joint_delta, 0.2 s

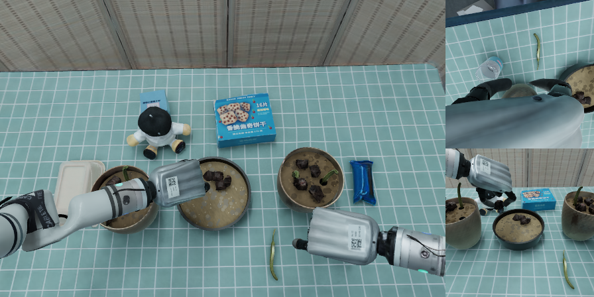R joints 57 -37 -14 -100 -130 64 20, 286 -206 210, 0 0 -100, 18 98 0, 27, tips 1 104 120, -9 130 143, -13 84 77, -31 89 70, -47 89 61. L joints -88 -71 22 -85 88 51 14, 427 64 145, 16 2 -99, 21 -98 1, 25, tips -2 94 123, 15 117 150, 17 85 87, 30 82 75, 47 84 65. Camera 220 -23 861, 39 0 -92, -3 -100 -1

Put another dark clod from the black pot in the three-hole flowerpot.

R500500500500500500500505t500500500i500499500l500500500 L491589545484586541394475i500500500
